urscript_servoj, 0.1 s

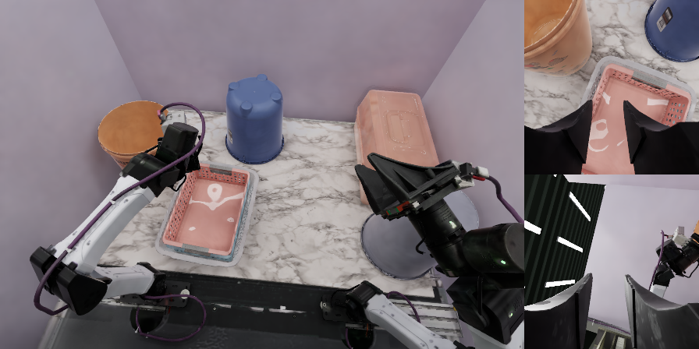R joints 39 39 86 -30 4 88, 124 -172 584, 78 55 28, 23 16 -96, 38. L joints -26 72 75 -46 -31 -28, 325 233 272, 79 20 -58, 27 -96 3, 39. Camera -137 -14 939, 54 3 -84, 8 -100 2
servoj([0.6825, 0.6892, 1.5001, -0.5151, 0.0679, 1.5402]) # right
rq_move(148) # right
servoj([-0.4522, 1.2537, 1.3071, -0.8043, -0.5405, -0.4938]) # left
rq_move(145) # left

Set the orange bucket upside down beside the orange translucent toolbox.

rq_move(149) # right
servoj([-0.3363, 1.2709, 1.3693, -0.8789, -0.6092, -0.5233]) # left
rq_move(142) # left
